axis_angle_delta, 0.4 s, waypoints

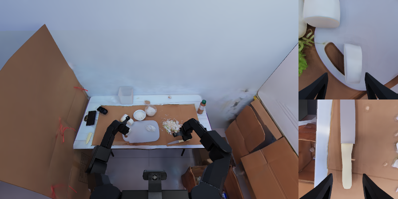R 504 -258 51, 1 0 -100, 98 21 1, 42. L 568 227 69, 28 -20 -94, -59 -81 0, 54. Camera -74 16 1183, 66 1 -75, 0 -100 -1

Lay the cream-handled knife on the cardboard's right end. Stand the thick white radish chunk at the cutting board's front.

right position: 0.0 0.2 -2.6; rotation: 0.45 0.68 -0.57 0.8; gripper: 4.4
left position: 0.4 -1.4 -2.2; rotation: -0.01 0.35 -0.94 1.6; gripper: 5.5
